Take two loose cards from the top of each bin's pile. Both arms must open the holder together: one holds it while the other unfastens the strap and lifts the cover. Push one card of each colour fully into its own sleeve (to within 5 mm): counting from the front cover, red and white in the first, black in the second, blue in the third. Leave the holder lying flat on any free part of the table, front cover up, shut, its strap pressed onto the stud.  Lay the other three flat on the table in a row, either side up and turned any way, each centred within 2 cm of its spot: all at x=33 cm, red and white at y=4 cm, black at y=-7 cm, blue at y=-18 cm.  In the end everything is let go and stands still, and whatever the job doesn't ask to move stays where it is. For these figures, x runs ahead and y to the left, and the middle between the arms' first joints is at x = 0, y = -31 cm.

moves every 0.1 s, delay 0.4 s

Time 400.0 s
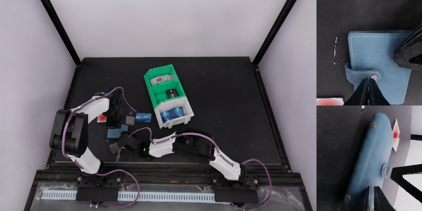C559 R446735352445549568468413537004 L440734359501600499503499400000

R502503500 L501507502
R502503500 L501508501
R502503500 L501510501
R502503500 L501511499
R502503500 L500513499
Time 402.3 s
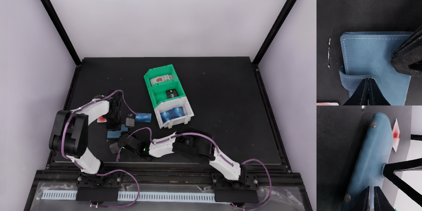C559 R446735352445549568468413537004 L440737358501600501504501400000

R502503500 L501526498497500500500
R502503500 L500526498497500500500
R502503500 L500526498497500500500
R502503500 L501519498497500500500
R502503500 L501513498497500500500
R502503500 L501507498497500500500
R502503500 L500500499497500500500
R502503500 L500492500497500500500
R502503500 L501483502497500500500
R502503500 L499474509497500500540
R502503500 L496467516498500500540
R502503500 L492464521499500500540
R502503500 L487466521497500500522
R502503500 L488479512496501501517
R502503500 L492491504494502501507
R502503500 L496500496494502501500
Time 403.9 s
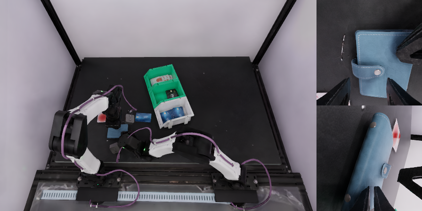C559 R446735352445549568468413537004 L440730361501600502504502400041

R502503500 L497501496494502500500
R502503500 L497500500496501500500
R502503500 L498500501497501500500
R502503500 L498500502
R502503500 L499499502
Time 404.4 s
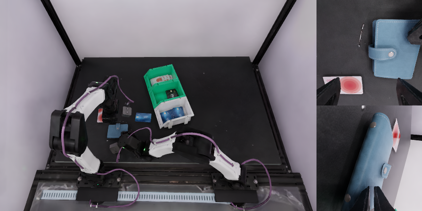C559 R446735352445549568468413537004 L438723366501600501504501400060

R502503500
R502503500
R502503500
R502503500
R502503500
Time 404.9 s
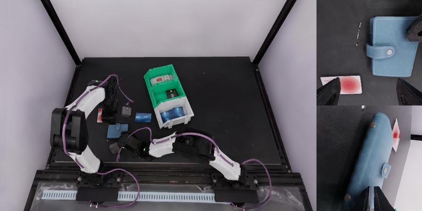C559 R446735352445549568468413537004 L437723366501600498503498400060

R505498498500503499500
R508494497500505499500
R521491489500506499500
R532489480500505499500
R533489482500505498500
R537485478500504499500
R536480476501504500500
R530478479501503502500
R519452487501503506536
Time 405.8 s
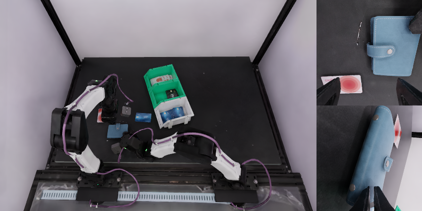C559 R450735351447550569469413539004 L437723366501600498503498400060

R513436496499503507536
R518429499497504505522
R523431500495503503500
R525436501493503501500
R525440503492503499500
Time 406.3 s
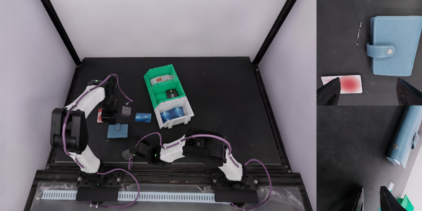C559 R463737345453557567461418542028 L437723366501600498503498400060

R517450502494502501500
R519450502494504503524 L497500503502492498506
R524451503492507504524 L493501506504485496506
R519457503494507505516 L494501506504486496500
R515456505494512510500 L493501508506482495500
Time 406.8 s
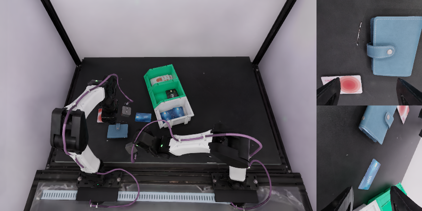C559 R472719346457564564458423548039 L437723366501600498503498400060

R513461503494517512500 L494501507507480494500
R516466504493521514500 L492502507507476493500
R518464507493525515500 L490501507508474493500
R520465509493527516500 L491499509509473492500
R520463510493528517500 L492498510510473492500
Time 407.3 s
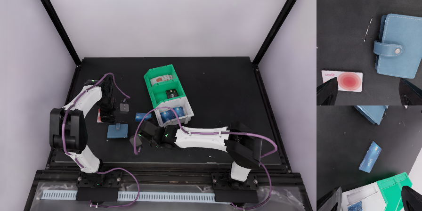C559 R479712348464572560459430559063 L435723368504600501517501401066

R521464510494528517500 L492498511510473492500
R522465510494528517500 L492498512511473492500
R522466510494528517500 L492498512511472492500
R521466510494528517500 L491498512511472492500
R521467509494528516500 L491497513511472492500
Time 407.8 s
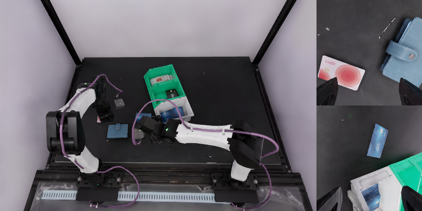C559 R486711350476578558481438576063 L431724371510599510546504411066

R520467508494527516500 L491497514511472492500
R520468507494527516500 L491497514511472492500
R521470507494527515500 L490497515512472492500
R521471507494527515500 L489497515512472492500
R521472507494526515500 L489496515512472492500
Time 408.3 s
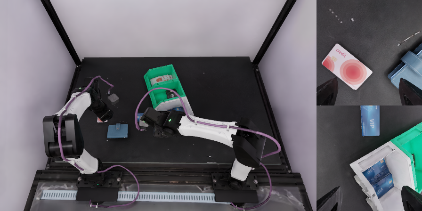C559 R495708354488583555512447584063 L427724375512597522572507431066

R520473506494526515500 L489495516512471492500
R520474506494526514500 L489495516513471492500
R519473506494526514500 L489495516513471492500
R519474506494526513500 L488496515513471493500
R520477506493526512500 L487496515513471493500
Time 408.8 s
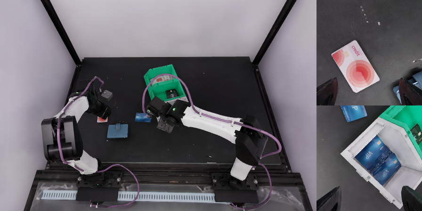C559 R504706358496588547543459581063 L423725380511594533591505458066

R520479505493526512500 L487497515513470494500
R520482505493526511500 L485501515512475496500
R519485505492525510500 L484505516510480498500
R517486504493524510500 L486512516509487500500
R514486504494521509500 L488518513507491502500
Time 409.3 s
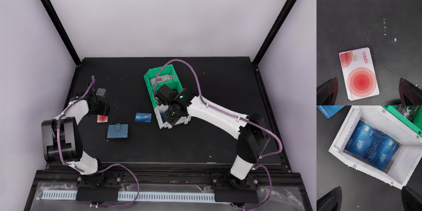C559 R512702362500593536570474567063 L420727383508590544599497488066

R512486502495518508500 L491522509504494502500
R505486501498512506500 L493514506504496503500
R504487500499510505500 L493508508505496503500
R503487500500509505500 L493507507505497503500
R503487501500509505500 L494510505504497503500
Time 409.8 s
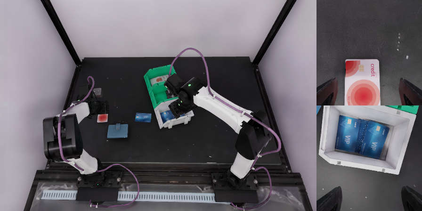C559 R521700365501597525588487546063 L417731387504587550600493505066

R504486504501509505500 L494512503503497503500
R504486504501508504500 L494512502503497503500
R503487503501508504500 L494510503503497503500
R503487502501507504500 L494509503503497503500
R501487501502506503500 L494506502503497503500
